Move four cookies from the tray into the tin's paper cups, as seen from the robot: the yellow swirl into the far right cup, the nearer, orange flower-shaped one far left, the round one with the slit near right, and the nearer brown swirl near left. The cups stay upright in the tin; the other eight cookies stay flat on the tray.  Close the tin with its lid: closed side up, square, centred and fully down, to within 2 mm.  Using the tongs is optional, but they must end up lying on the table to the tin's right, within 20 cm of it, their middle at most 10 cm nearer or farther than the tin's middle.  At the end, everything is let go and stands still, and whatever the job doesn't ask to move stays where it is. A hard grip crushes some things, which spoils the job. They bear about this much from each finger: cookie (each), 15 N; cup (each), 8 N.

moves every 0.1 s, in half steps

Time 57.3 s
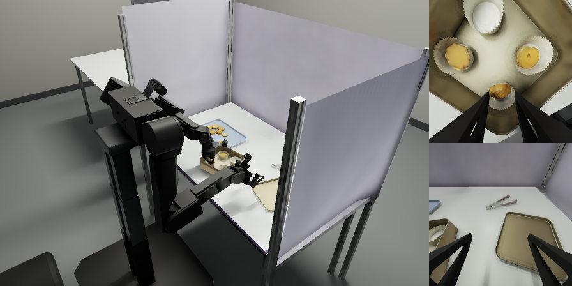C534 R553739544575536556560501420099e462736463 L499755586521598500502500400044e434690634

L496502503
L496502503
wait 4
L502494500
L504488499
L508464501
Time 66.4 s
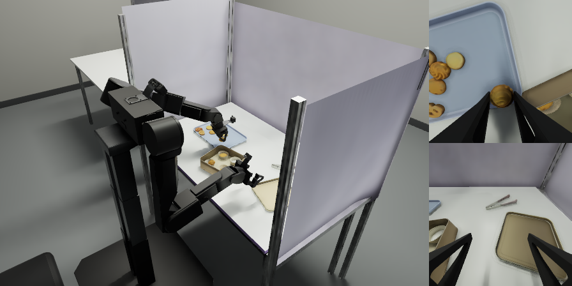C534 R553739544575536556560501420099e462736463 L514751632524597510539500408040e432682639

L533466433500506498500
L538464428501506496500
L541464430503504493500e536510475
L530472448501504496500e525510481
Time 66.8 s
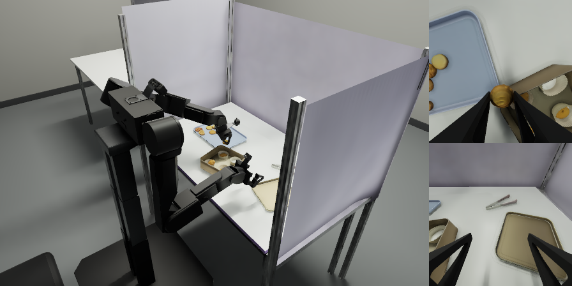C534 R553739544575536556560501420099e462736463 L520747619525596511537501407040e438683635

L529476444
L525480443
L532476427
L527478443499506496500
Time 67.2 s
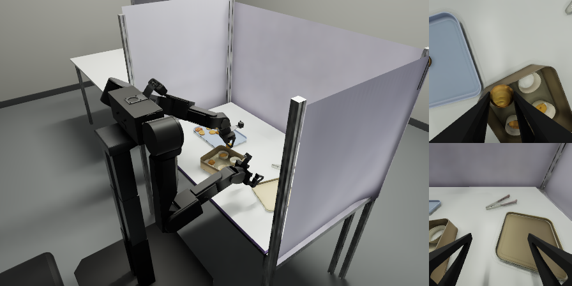C534 R553739544575536556560501420099e462736463 L524745606525596509537499407040e445685630

L524480449
L523482457
L524480453
L527478457
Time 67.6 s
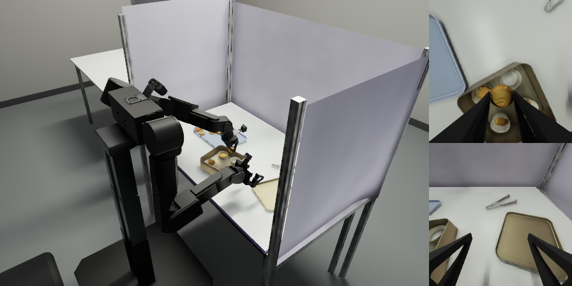C534 R553739544575536556560501420099e462736463 L527744596525597508536499407040e450686626

L518482485
L515492495
L513500496
L513504492
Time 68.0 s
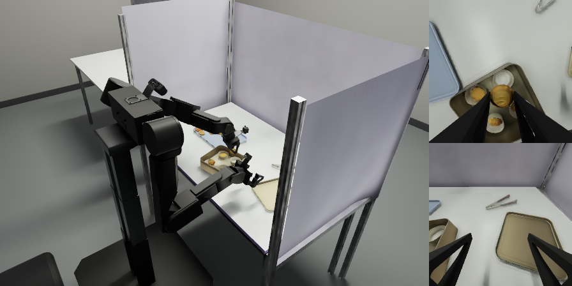C534 R553739544575536556560501420099e462736463 L529744593526596508535498407040e453686623

L511504496
L506508501
L503512504
L503514504
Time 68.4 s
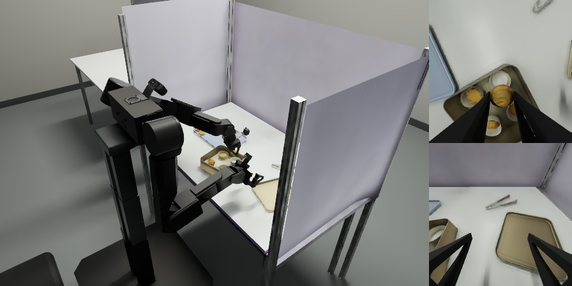C534 R553739544575536556560501420099e462736463 L530745591526596508536498407040e454687622

L503514508
L503508508
L503502508
L503498506
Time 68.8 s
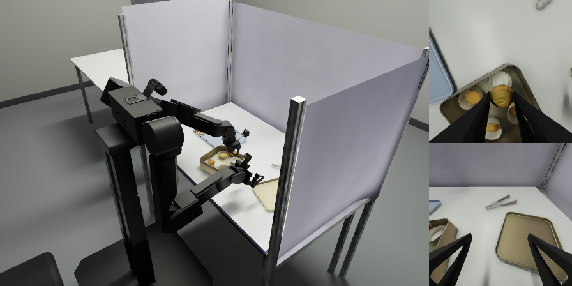C534 R553739544575536556560501420099e462736463 L530747592526596509536499407040e454688621

L503496506
L503496506
L505496505
L503498506
L503498506
L503496504
L503496504
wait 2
L502504502
L502512502
L502514502
L500516500
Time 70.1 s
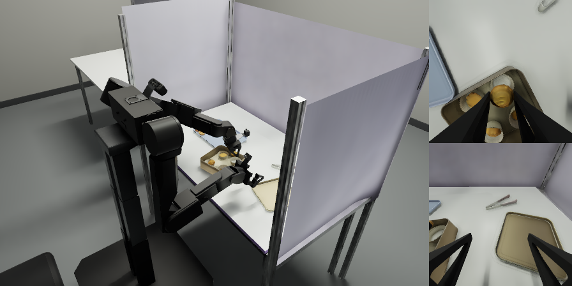C534 R553739544575536556560501420099e462736463 L531748593526596510536500407040e454688621

L500520498
L500520498
L501518496
L502518498
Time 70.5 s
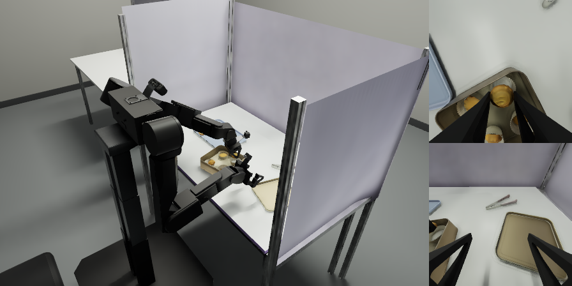C534 R553739544575536556560501420099e462736463 L531751593526596510536500407040e454690620

L502518498
L500512498
L500512498
L501514496
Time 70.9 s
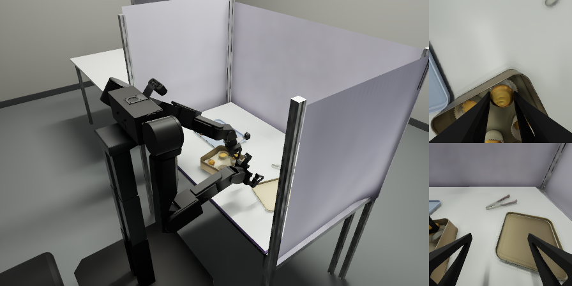C534 R553739544575536556560501420099e462736463 L532754594527596511536501407040e454691619

L501516496
L499512496
L500506498
L499504496498498500505
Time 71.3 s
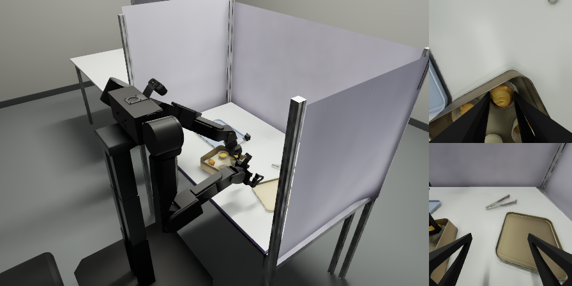C534 R553739544575536556560501420099e462736463 L532755594526596511536501407040e454691618

L499504496498498500505
L499502494
L497502496
L497502496
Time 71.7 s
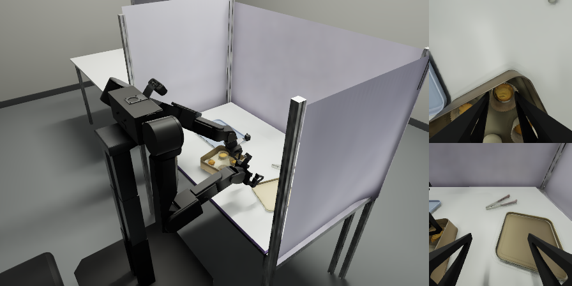C534 R553739544575536556560501420099e462736463 L532755594526596511536500407044e454692618

hold
hold
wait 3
R512504486495504507494 L498490498
R525508471492506514494 L496480499
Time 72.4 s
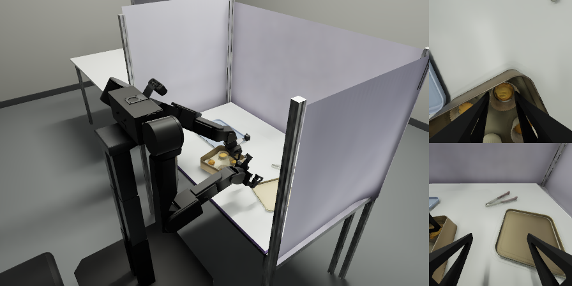C534 R552741543573541554559502419094e463736463 L531755593526596510537500407044e454691618

R545506454491510518483 L498454498
R559504441487512520487 L500434498
R552502448491512516494 L506432509503504495500
R550508449489512516487 L506432511501510492500
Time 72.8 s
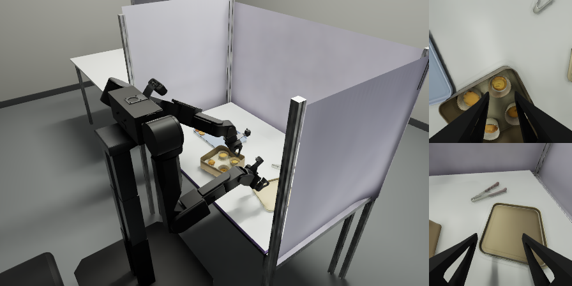C534 R560742534569556546553504415076e470735462 L531745591526596508536498407044e454687621

R548518447486512523487 L497434509498514490500
R550510449489510516493 L497438509498514490500
R554508448489510518487 L501434508496518487500
R551518443486512525487 L500436500493524483500
